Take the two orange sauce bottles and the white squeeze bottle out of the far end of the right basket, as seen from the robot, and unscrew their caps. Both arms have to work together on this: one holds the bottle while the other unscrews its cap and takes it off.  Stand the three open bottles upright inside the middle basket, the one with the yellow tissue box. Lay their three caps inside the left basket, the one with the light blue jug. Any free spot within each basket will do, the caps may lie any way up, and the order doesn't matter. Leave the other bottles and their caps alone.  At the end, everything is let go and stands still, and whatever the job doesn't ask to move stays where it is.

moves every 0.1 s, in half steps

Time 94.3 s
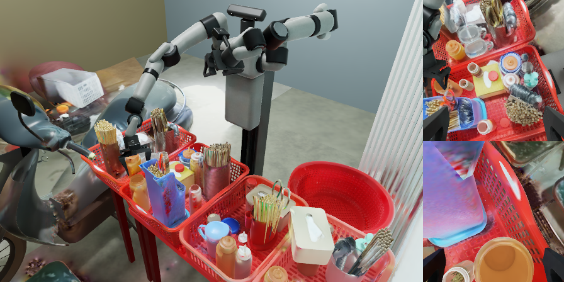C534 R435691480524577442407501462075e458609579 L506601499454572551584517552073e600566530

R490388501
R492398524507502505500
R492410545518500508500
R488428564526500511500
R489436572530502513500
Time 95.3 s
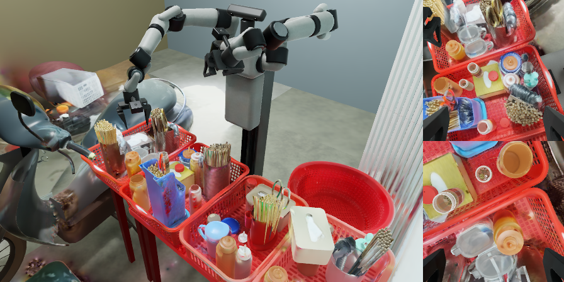C534 R432657509508598481408500462075e465577590 L506601499454572551584517552073e600566530

R496460552523500511500
R499472541518500508500
R497480532515500508500
R502490517508498503500
R503496506
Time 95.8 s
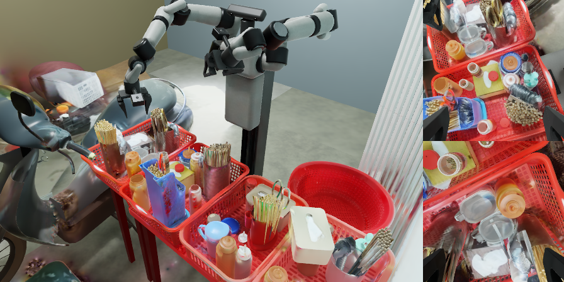C534 R431652517502600493408499462075e469572591 L506601499454572551584517552073e600566530

hold
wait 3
L494512500500498497500e496500498
L477542502499498490500e478498487
L454588506497498479500e455498473
L435638518495498467500e429500459
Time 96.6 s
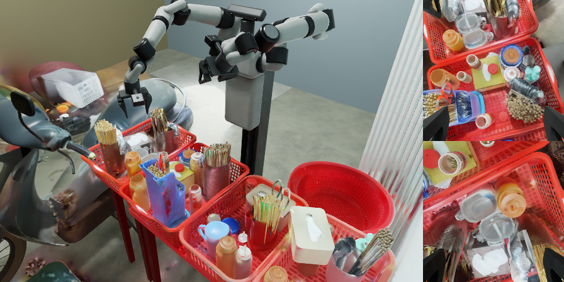C534 R432652517502600493408499461075e469572591 L500610498459578547583511555073e594566527

L432680532494500460500e409508450
L435706547488506457500e393516446
L444716558480512456500e380526449
L458718573474520462500e373538458
L468708585469526469500e373548466
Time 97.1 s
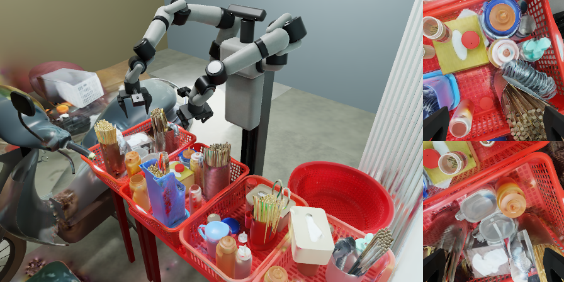C534 R432652517502600493408499461075e469572591 L486660508491595531586492550073e568571516

L475688592467532478500e375556478
L475664598468538488500e383560489
L477638601472542496500e394562498
L477610601477540502500e409558506
L481582592484536506500e427548512
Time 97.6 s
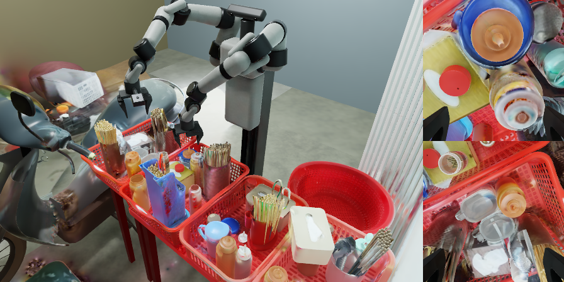C534 R432652517502600493408499461075e469572591 L479695529502600505597497523073e542584514

L486556577488528508500e447536513
L494534551494518505500e470524508
L500516524499508501500e489510502
L503506506
L503504503
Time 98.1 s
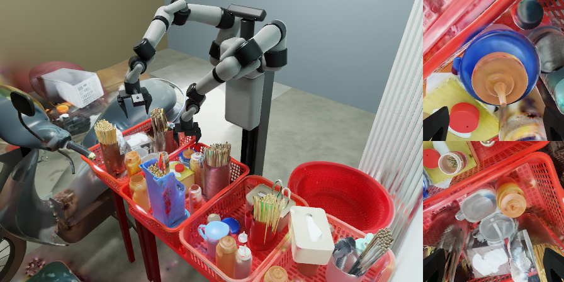C534 R432652517502600493408499461075e469572591 L478701537500600500599500513073e536589516

L503504503
L503504503
L504504502
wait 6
L501518504
L503538506
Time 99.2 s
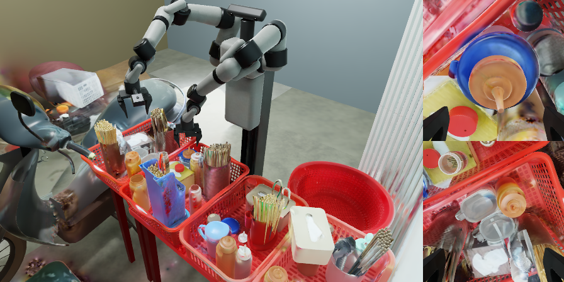C534 R432652517502600493408499461075e469572591 L479704538500600500599500513073e535590515

L505548509
L499546501
L497534500
L497524500
L496510498500500500460
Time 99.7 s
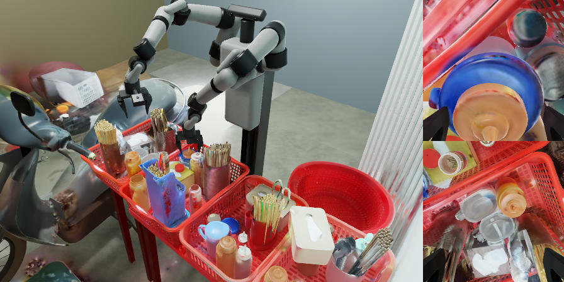C534 R432652517502600493408499461075e469572591 L479712539500600501599500512066e532597515

L496502496499500501460
L496500496499498501460
L497500494500498500460
L499500499500500500460
L497498497500500500460
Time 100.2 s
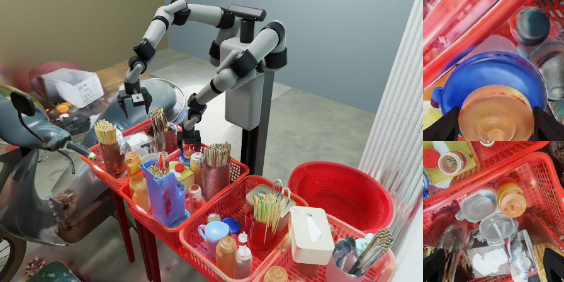C534 R432652517502600493408499461075e469572591 L479713539500600501599500513056e532597515

hold
hold
L499482499
L500464500
L501438501
L500422503
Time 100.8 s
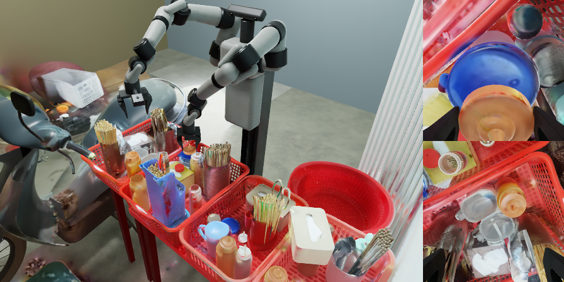C534 R432652517502600493408499461075e469572591 L479705539500600500599500512056e535591515

L502404496
L508396491
L524404467500506497490
L541416447503512495490
L554428428502516490490
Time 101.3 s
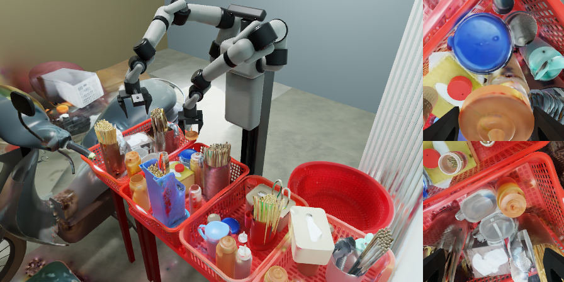C534 R432652517502600493408499461075e469572591 L484683532503600503600497505056e549575518

L558434424501520489490
L558436427503524489490
L558436427503524489490
L557436420501522489490
L558438424502522487490
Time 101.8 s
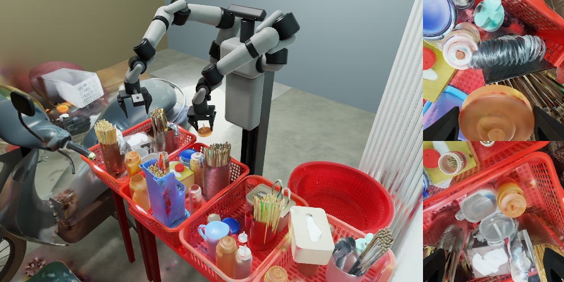C534 R432652517502600493408499461075e469572591 L499667515515599505597486481056e566568519

L557438425503522489490
L557438425502524490490
L551440431502522490490
L549444438502520490490
L538456450502516493490
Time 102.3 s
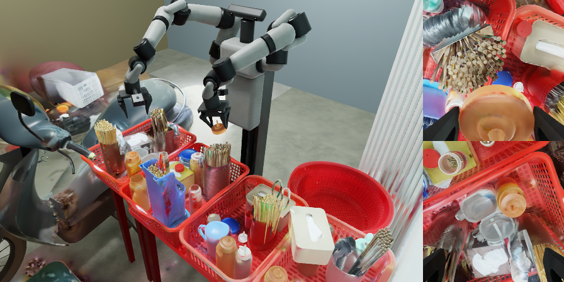C534 R432652517502600493408499461075e469572591 L513653498525597503590478462056e574567519

L532468461502514493490
L518486481502508496490
L505496493
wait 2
L497498503
L497498503
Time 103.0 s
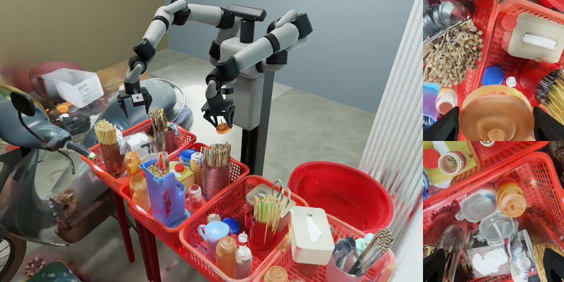C534 R432652517502600493408499461075e469572591 L516650494528596503587476457056e575568518

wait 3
L500502497e499502499
L498512486497502500490e493506493
L495524470496502501490e485514486
L490540456494504503490e478522479
L486552448494508503490e470530473
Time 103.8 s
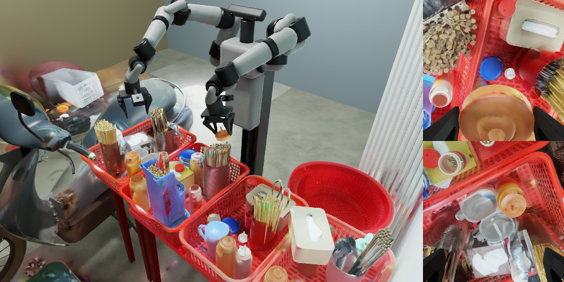C534 R432652517502600493408499461075e469572591 L515655487527596498586475456056e573571515

L488564444494510503490e466536468
L491574439494512503490e465544467
L495584437494514500490e462552467
L500594441497514497490e459560467
L506602446500514497490e458566468
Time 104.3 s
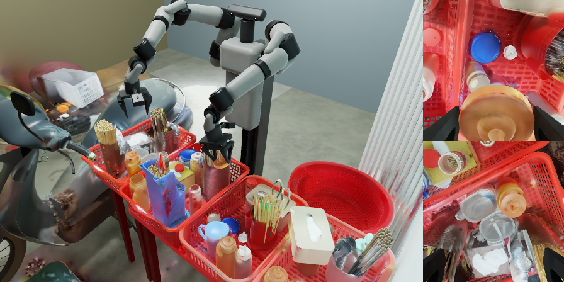C534 R432652517502600493408499461075e469572591 L514674470526596490581473448056e564583507

L514608453502514496490e461570471
L522612462503516492490e462574475
L528612472505516490490e463578480
L535612485509514489490e467578484
L541606492511512488490e471576488
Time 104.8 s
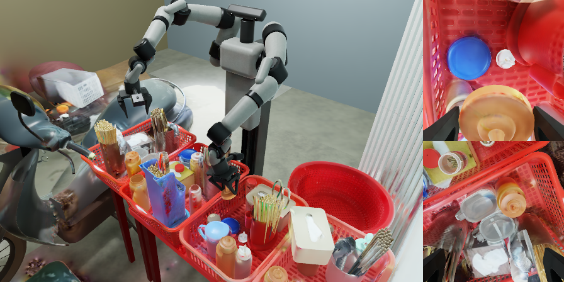C534 R432652517502600493408499461075e469572591 L522701460532594489571468437056e555601502

L545600500511510488490e473572494
L546592510512508487490e477568499
L545580514511508488490e482562500
L540568518510506491490e484550503
L536554516510504491490e487542504
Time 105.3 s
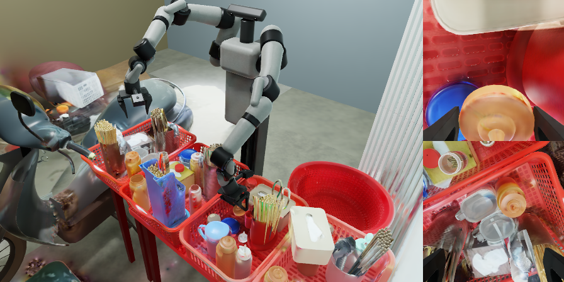C534 R432652517502600493408499461075e469572591 L534721461542591494563467430056e551616502

L529538512508504491490e490532504
L513524512504502496490e494518503
L501510507e499504501
hold
L496500498
